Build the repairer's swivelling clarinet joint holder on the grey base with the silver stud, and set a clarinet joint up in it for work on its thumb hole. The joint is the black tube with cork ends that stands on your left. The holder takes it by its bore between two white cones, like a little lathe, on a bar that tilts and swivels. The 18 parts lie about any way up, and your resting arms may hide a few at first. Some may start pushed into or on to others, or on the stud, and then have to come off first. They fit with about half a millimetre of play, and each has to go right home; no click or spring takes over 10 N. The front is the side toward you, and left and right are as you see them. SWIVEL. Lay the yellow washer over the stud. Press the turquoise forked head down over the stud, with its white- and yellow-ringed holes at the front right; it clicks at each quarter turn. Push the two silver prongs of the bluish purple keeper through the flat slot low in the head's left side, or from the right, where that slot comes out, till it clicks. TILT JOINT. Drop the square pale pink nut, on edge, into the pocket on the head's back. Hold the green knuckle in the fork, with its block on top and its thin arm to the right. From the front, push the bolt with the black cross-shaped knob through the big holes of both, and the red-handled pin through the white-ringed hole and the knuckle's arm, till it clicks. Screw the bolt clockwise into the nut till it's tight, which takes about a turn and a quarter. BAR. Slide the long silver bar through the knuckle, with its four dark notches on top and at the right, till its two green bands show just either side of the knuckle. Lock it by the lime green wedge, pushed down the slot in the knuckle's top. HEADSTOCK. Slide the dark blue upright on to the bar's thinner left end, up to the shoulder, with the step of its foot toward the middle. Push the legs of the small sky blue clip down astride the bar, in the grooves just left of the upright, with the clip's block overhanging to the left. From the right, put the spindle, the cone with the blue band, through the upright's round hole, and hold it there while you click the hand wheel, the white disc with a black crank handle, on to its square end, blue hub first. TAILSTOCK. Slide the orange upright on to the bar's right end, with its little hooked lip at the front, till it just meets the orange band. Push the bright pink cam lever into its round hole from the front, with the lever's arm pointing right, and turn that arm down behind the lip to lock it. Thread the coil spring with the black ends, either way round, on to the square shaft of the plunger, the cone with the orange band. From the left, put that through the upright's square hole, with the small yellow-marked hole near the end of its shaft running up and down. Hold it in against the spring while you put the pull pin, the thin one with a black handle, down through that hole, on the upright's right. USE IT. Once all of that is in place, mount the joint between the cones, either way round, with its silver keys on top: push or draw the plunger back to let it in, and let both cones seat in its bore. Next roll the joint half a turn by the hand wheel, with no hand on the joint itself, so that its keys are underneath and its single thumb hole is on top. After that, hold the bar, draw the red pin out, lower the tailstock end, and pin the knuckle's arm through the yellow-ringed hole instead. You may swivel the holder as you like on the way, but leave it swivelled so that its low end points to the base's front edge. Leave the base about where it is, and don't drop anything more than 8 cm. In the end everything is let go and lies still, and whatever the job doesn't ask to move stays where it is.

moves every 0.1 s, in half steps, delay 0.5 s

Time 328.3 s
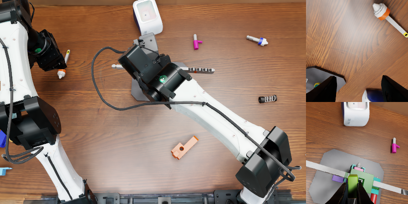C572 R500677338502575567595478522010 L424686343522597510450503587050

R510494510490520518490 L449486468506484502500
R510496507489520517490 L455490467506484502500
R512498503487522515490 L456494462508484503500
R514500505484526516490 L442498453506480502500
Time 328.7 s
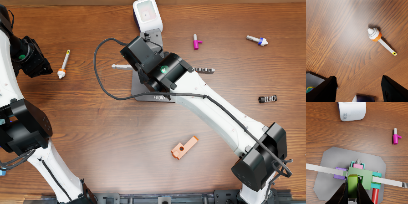C572 R501676338503580560598486514010 L413687338521597512441503581050

R511500505489522512490 L457492461506484502500
R505506506495514511490 L462496460505486503500
R502512504498508506490 L464502456505486503500
R503520502498506503490 L454506447505482503500
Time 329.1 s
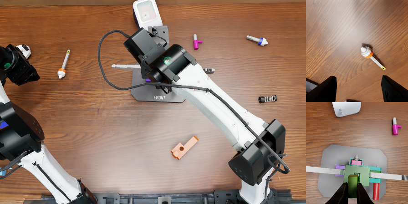C572 R503676339503584554600493505010 L402689333520597514433503574050

R508522498497506501490 L463500455505484503500
R510518500 L468502451505486503500
R510510500 L469506450505484503500
R509506501 L462512438505482503500
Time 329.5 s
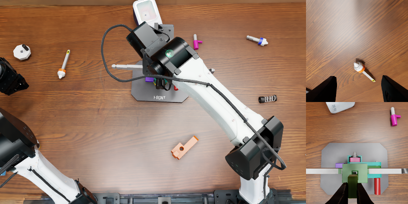C572 R504676339503587549600498497010 L393692327518597516426503567050

R510506500 L473504450505486503500
R510504500 L479506449505486503500
R507504500 L478508446505484503500
R504500501 L473512433505480503500
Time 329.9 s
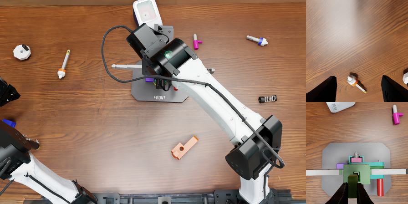C572 R504678339503587549600499496010 L385696319516597518419503559050

L481506446505484503500
L488506446503486502500
R503496499 L492506448505486503500
R502496501 L491508446505486503500
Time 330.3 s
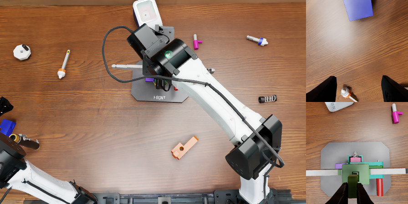C572 R505679339503588548600499495010 L378701311514597520414503550050

R500496500 L492504451505486503500
R500494500 L499500466505492503500
R500494500 L502496472504494505500
R500494500 L503494478504494505500
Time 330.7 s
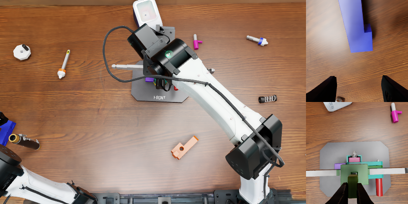C572 R505680339504588548600499494010 L373706301513597521409503541050

R500494500 L505492479504494505500
R500496500 L505492482504494505500
R500496500 L505492482504496505500
R500496500 L504492483504496505500
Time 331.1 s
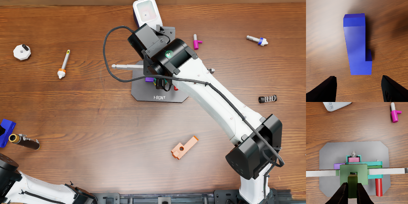C572 R505680339504588548600499494010 L371709293511597522406503534050

R500496500 L505492482504496505500
R500496500 L505490486504496505500
R500496500 L507488490504498505500
R500496500 L508486496504500505500
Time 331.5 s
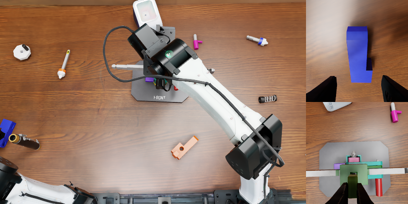C572 R505680339504588548600499494010 L370711290510597522405503531050

R500496500 L508486498
R500496500 L508486498504500505500
R500496500 L508486498504500505500
R500496500 L504486501
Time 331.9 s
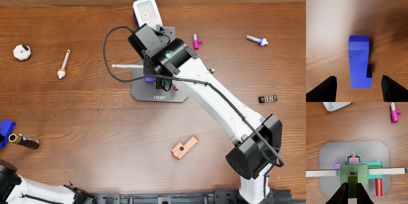C572 R505680339504588548600499494010 L370712287510597522404503528050

L503492502
hold
L504502501
hold
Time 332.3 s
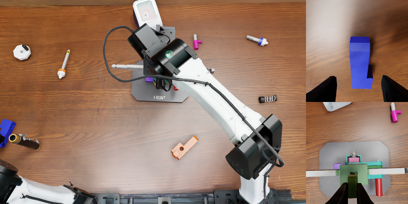C572 R505680339504588548600499494010 L370711287509597523404502528050

hold
hold
hold
hold
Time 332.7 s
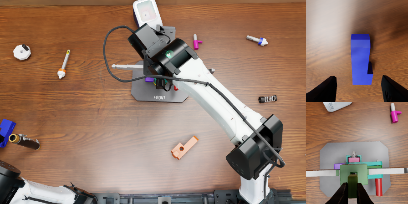C572 R505679339504588548600499494010 L370710287507597524404500528050

hold
R501500503503498502490
R501498506505494503490
R504504501
R504508498
R502514497
R499514497
R499512497
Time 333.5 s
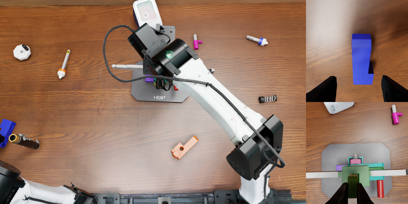C572 R505679340502587550600501494010 L371710287508597524404500528050

R499510497
R499510497
R499510497
R501506498
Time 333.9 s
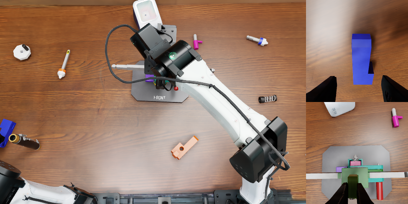C572 R505678340501586551600501496010 L371710287508597524404500528050

hold
hold
hold
hold
R497500498
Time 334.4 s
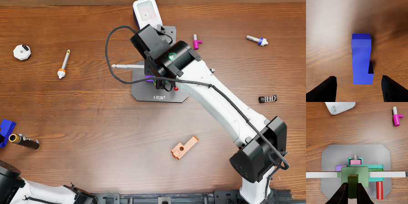C572 R505679340501586550600501497010 L371710287508597524404500528050

R493498495
R493500495
R495502494
R496504495
R496506495
R495504497
R495502497
R495504497
R495506497
R498508499
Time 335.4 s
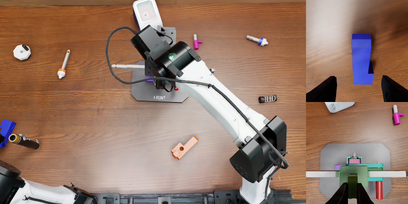C572 R505680340501587550600500497010 L371710287508597524404500528050

R502506501
hold
hold
hold
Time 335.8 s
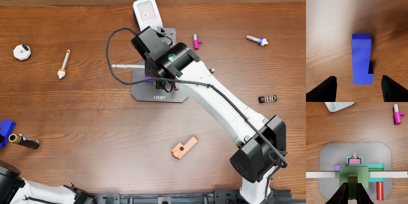C572 R505682340501587550600501497010 L371710287508597524404500528050

hold
hold
hold
hold
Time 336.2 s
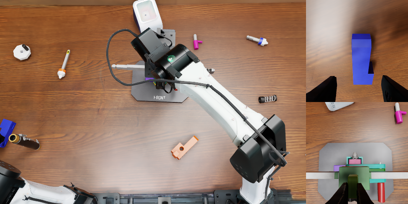C572 R505683340501587550600501497010 L371710287508597524404500528050

hold
R497504498
R494508498
R496510499
R498510499
R498514499
R500518500
R500516500
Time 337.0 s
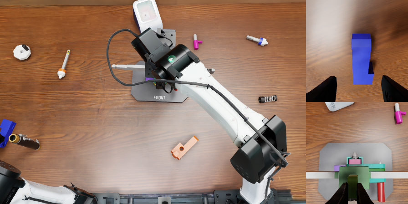C572 R505683340501587550600501497010 L371710287508597524404500528050

R500518500
R500518500
R500516500
R499516497498502499490
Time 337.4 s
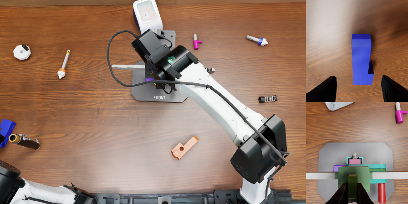C572 R505685340501587550600501497010 L371710287507597524404500528050

R499516497496502499490
R499518494
R500524493494500498490
R500528490492500497490
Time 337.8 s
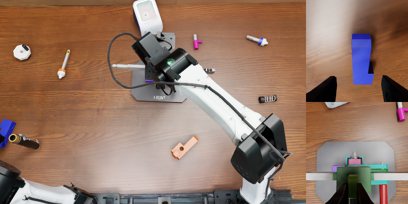C572 R505687340501587550600501497010 L371710287507597524404500528050

R500534490489500498490
R501538488488500497490
R500544486486500495490
R500548483485498494490
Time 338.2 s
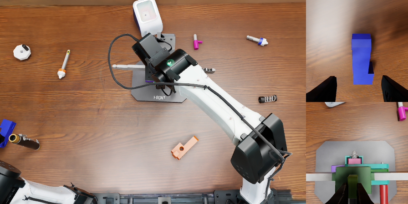C572 R505688340501587550600501497010 L371710287507597524404500528050

R499554480483498493490
R500560478482498495490
R501564477480498494490
R503570475478498493490
R503572475477498491490
R504578473475498490490
R503582471475498490490
R503588471472498491490
R504592466471498490490
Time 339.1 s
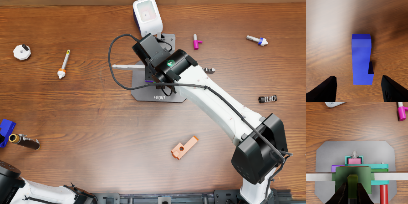C572 R505688340501587550600501497010 L371710287507597524404500528050

R505598465469498489490
R504604462466496489490
R504606462466496489490
R504606462466496489490
R504606462466496489490
R503606461466496489490
R503604461466496489490
R503604461466496489490
R504604462466496489490
R503604461466496489490
R503606461466496489490
R502558479483498493490
R501510498498500499490
R501508498
R501506496498500499490
R499508497497500501522
R501508496497500498522
R498508496497500498516
R498506496
R499506497
R499506497
R498504499
R497504501
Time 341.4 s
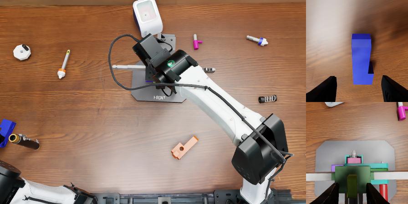C572 R506688340501587550600501497030 L371710287507597524404500528050

R496502502
R496502502
R496502502
R496502502
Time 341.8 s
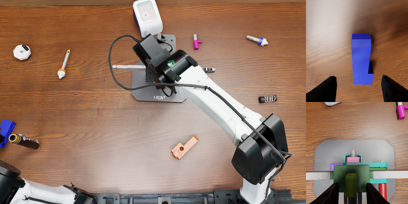C572 R506688339501587549600501497030 L371710287507597524404500528050

R496502502
R496504502
R499506502
R500508500
R500506500
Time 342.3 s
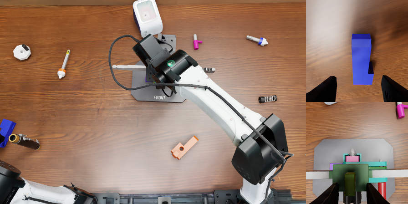C572 R506688339501587549600500496030 L371710287507597524404500528050

hold
hold
hold
hold
